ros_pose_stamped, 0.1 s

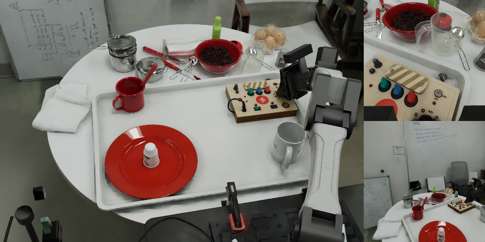R 612 -214 47, 76 36 -54, 43 -90 -1, 23. Camera -277 288 947, 67 -13 -73, -20 -98 0
pose: {position: {x: 0.6124, y: -0.2136, z: 0.0473}, orientation: {x: -0.858, y: -0.189, z: -0.464, w: 0.110}}
gripper: {position: 0.0229}

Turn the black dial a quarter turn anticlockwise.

pose: {position: {x: 0.6104, y: -0.2115, z: 0.0492}, orientation: {x: -0.858, y: -0.192, z: -0.462, w: 0.118}}
gripper: {position: 0.0162}
